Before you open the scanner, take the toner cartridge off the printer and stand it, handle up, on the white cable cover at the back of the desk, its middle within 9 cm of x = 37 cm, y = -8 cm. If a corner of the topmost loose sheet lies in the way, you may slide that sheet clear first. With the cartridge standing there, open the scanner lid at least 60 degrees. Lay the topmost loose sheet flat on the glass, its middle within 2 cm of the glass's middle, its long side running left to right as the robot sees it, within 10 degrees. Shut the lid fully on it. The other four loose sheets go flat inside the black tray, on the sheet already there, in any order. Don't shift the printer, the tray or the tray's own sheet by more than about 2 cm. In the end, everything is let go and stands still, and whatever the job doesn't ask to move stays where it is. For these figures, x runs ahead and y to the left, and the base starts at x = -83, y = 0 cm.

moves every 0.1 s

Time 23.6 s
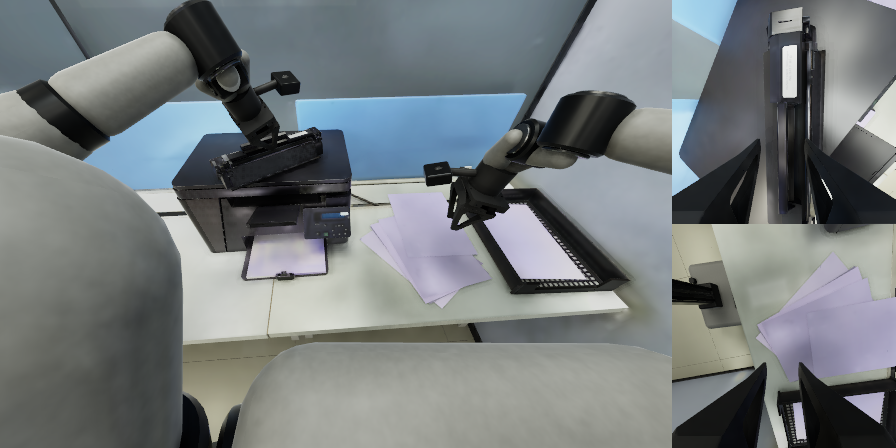C546 R562592336480598502513501599032e618526265 L463568377513588546557531424038e421533282

L499502502500500501460
L499499501501500501469
L500498501501500500482
L499498501500500500482
L500498501500500500482
L500498501
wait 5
L502482494500502500490
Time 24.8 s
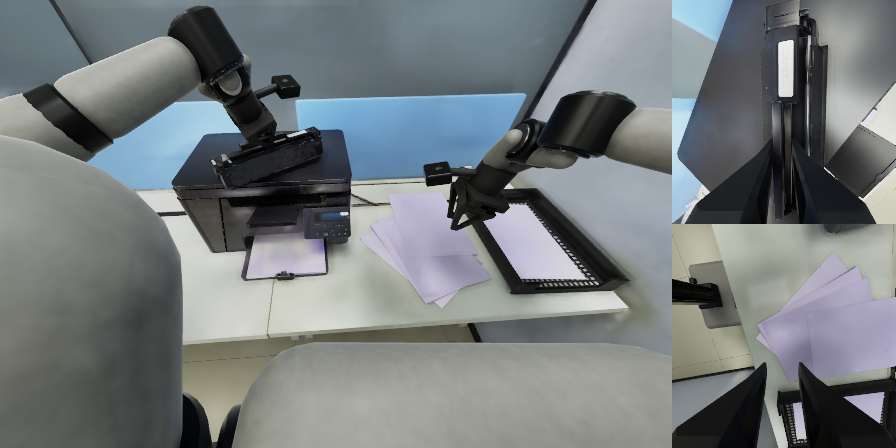C546 R562592336480598502513501599032e618526265 L463569377513588545556531424018e421533282

L503466489500505500490
L504468485501507500490
L502472489505507501490
L500484490503505501490
L499490491502504501490
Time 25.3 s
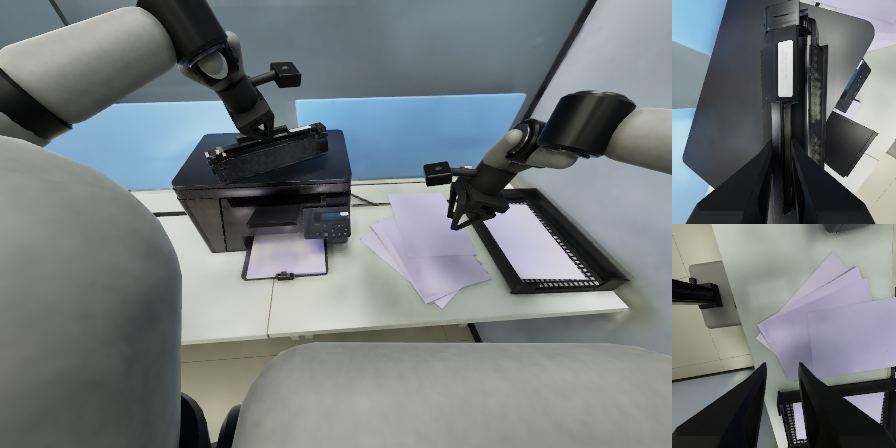C546 R562592336480598502513501599032e618526265 L465563370518589542548529417018e418528277

L500490493502504501490
L500488494502503501490
L500488494502503500490
L500487494503503500490
L500488495503503501490
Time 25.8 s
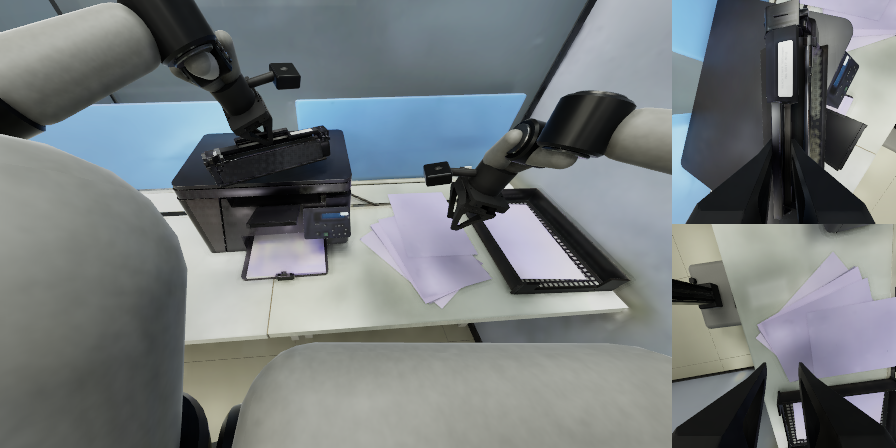C546 R562592336480598502513501599032e618526265 L466562366521589541543529415018e416526273

L499490499
L499491501
L499490502
L499490502e501492498
L499491502
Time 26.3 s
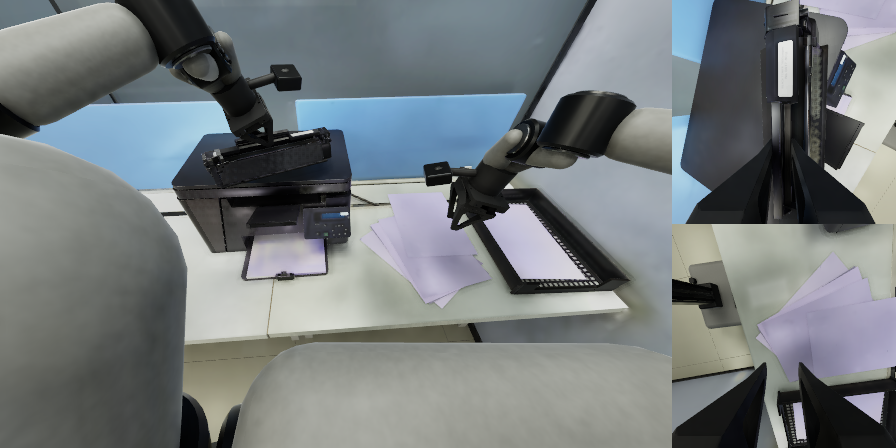C546 R562592336480598502513501599032e618526265 L467562366522589540542529414018e416525273

L498489502
L497490503
L498493502
L499495502
L500498501
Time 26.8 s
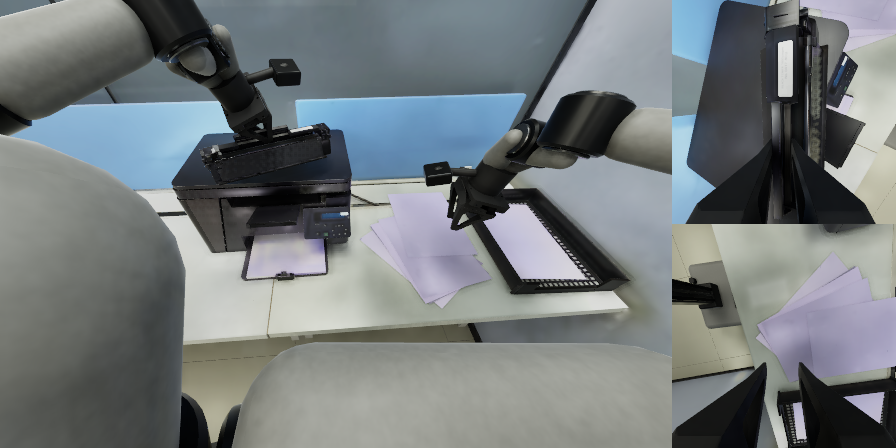C546 R562592336480598502513501599032e618526265 L466560366521588542542531415018e416524272

hold
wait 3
B505498498
B509495497
B512492496
B515489495
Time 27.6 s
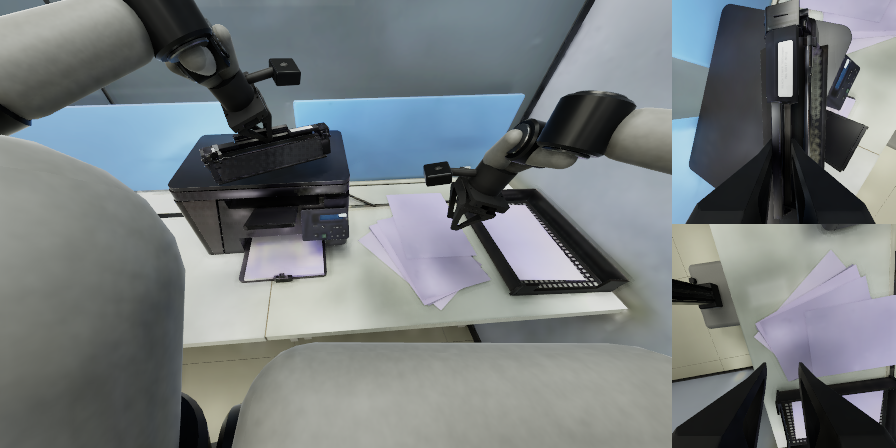C546 R562592337480598502513501599032e619526265 L467560367521588542542531415018e417524273

B515488495
B515488495
B515488495
B515488495
B515488495
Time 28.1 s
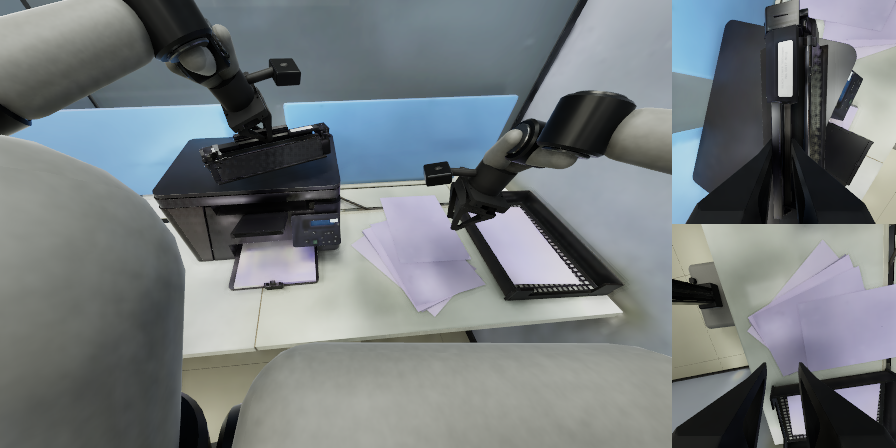C546 R560591337480598502513501599032e616525264 L465559367521588542541531414018e414523274

B516488495
B516488495
B516488495
B515488495
B515488495
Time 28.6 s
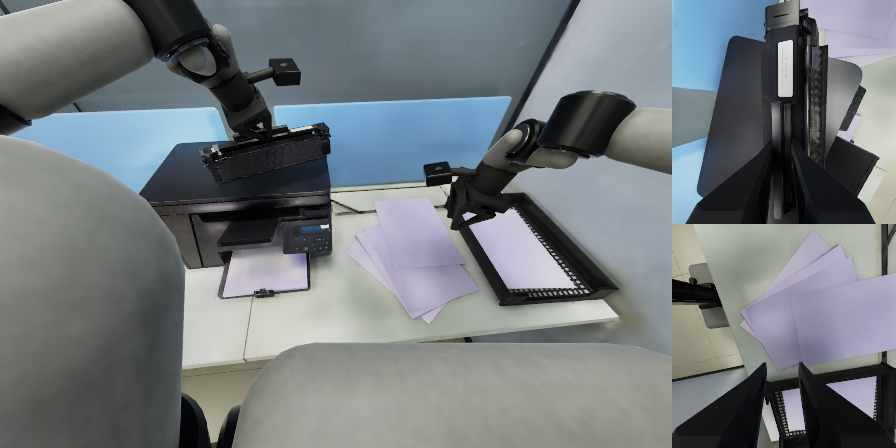C546 R559588335480598501511501599032e616522264 L463556364520588543543531415018e414520269

B515488495
B515488495
B515488495
B515488495
B516488495
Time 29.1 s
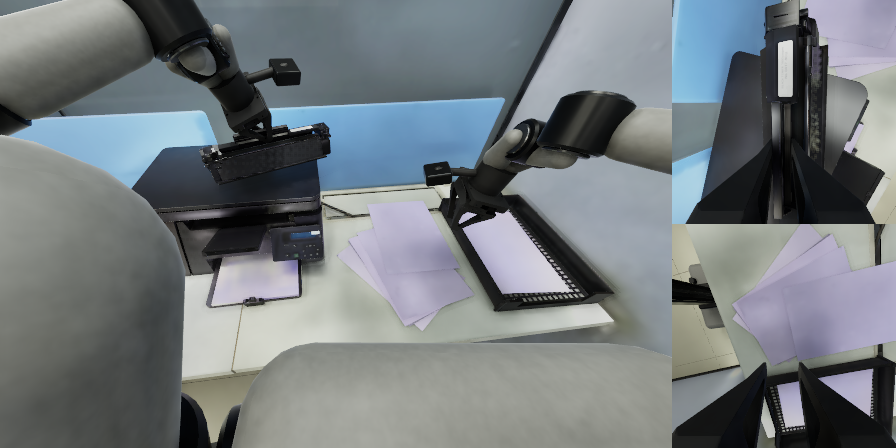C546 R559587334480598502513501599032e616521262 L464555364521588542542531415018e414519270

B516488495
B516488495
B515488495
B515488496
B515488495
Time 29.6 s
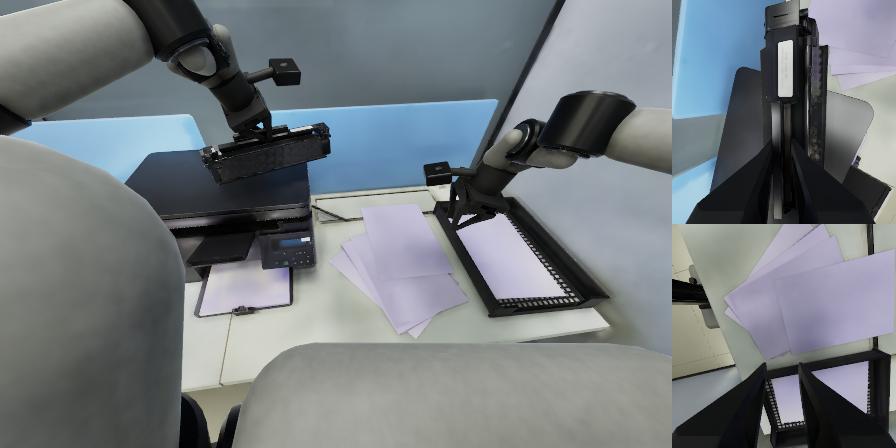C546 R561588336480598502513501599032e618521264 L466556367521588542541531414018e416519273

B515488495
B516488495
B516488495
B516488495
B515488495
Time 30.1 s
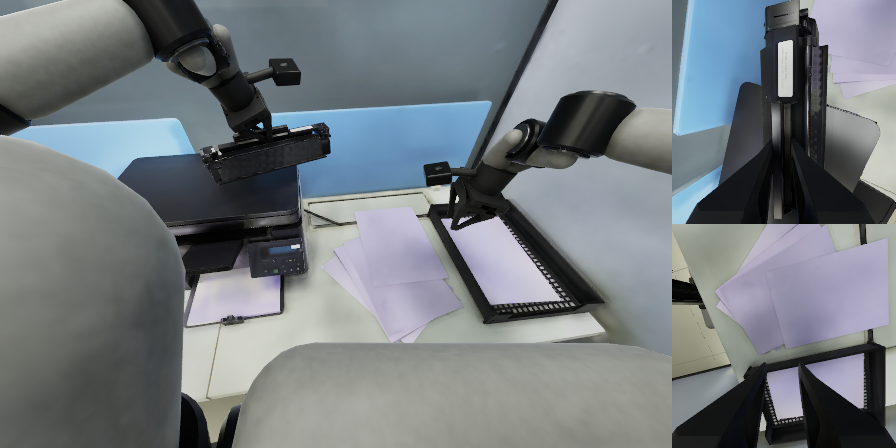C546 R561587337480598502512501599032e618520265 L466554367521588543542531415018e416518273

B515488495
B515488495
B515488495
B516488495
B516488495
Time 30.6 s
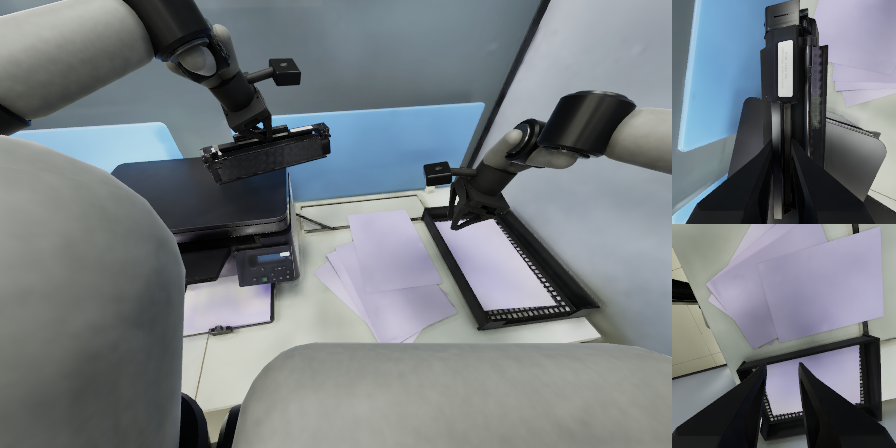C546 R562588338480598502513501599032e618522266 L466556368521588542542531415018e416520274

B516488495
B515488495
B515488495
B515488495
B515488495
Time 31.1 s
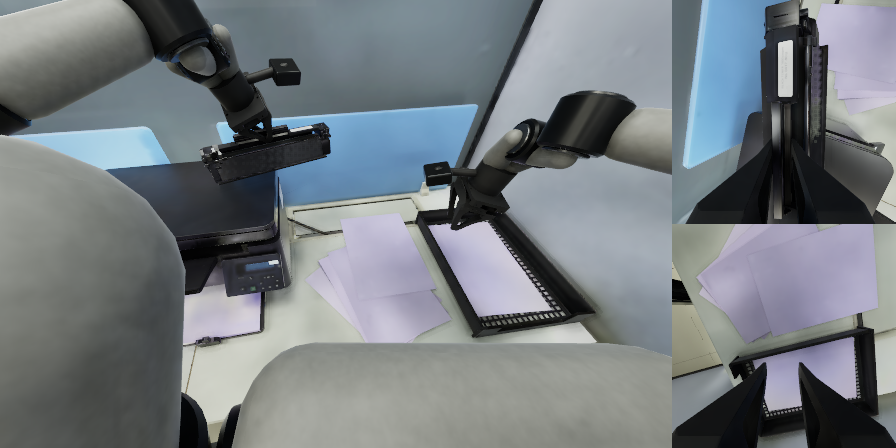C546 R563588335480598502513501599032e619521262 L468556365521588542541531414018e417519272

B515488495
B516488496
B516488496
B516488495
B515488495
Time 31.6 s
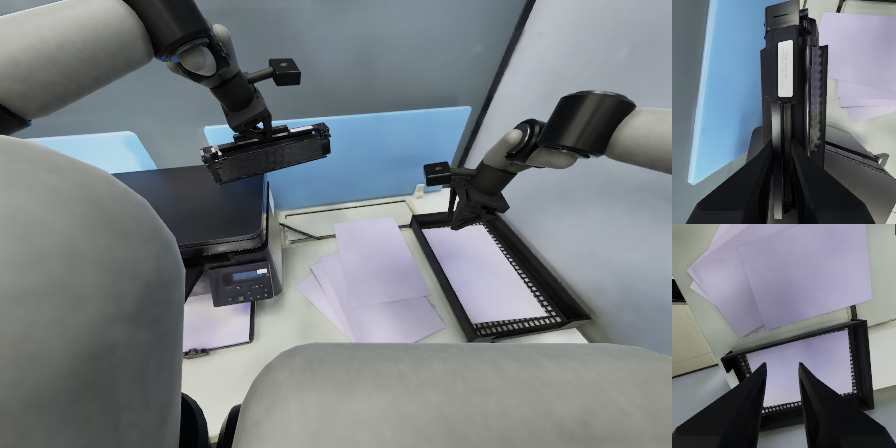C546 R562589335480598501511501599032e619522263 L466557363520588543543531415018e417521269

B515488495
B515488495
B515488495
B512491496
B508494498
